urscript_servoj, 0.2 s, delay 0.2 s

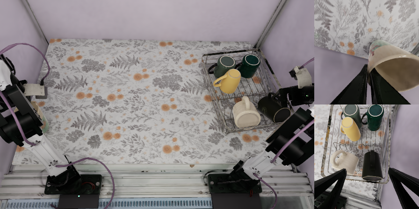R joints -47 90 85 -70 -28 -56, 281 -491 219, 49 16 -86, 23 -97 -5, 93. L joints 35 107 89 -72 0 108, 283 503 128, 0 0 -100, -96 -29 0, 7. Camera -187 37 939, 51 -5 -86, -1 -100 4
servoj([-0.8173, 1.5769, 1.4897, -1.2272, -0.4969, -0.9851]) # right
rq_move(0) # right
servoj([0.6075, 1.8604, 1.5566, -1.2613, -0.0009, 1.8896]) # left
rq_move(235) # left

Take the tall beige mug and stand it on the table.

servoj([-0.8173, 1.5769, 1.4897, -1.2297, -0.4969, -0.9851]) # right
servoj([0.6060, 1.8508, 1.5210, -1.2236, -0.0039, 1.8884]) # left
rq_move(255) # left
